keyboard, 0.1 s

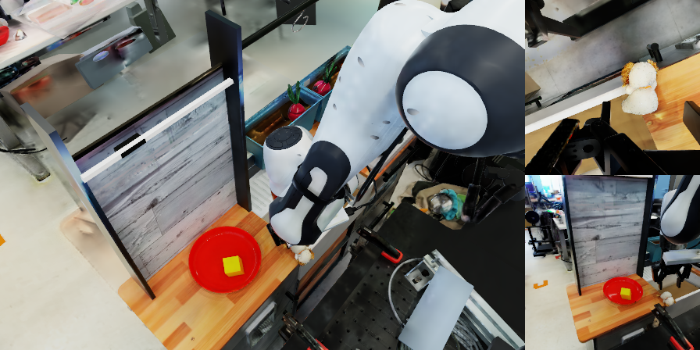R 93 836 460, 16 99 -5, -90 12 -41, 68. Camera 916, 0 79 62, 100 0 0

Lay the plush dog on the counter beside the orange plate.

> d1 f7 s1 x1
